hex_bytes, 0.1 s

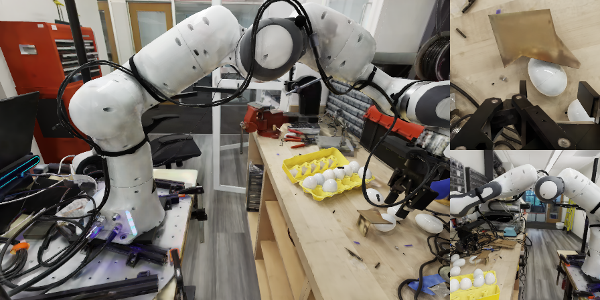R 475 394 467, -26 96 -7, 22 13 97, 60. Camera 467, 1 44 90, 100 -2 0

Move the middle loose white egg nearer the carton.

7FE7FE8278008008003EA
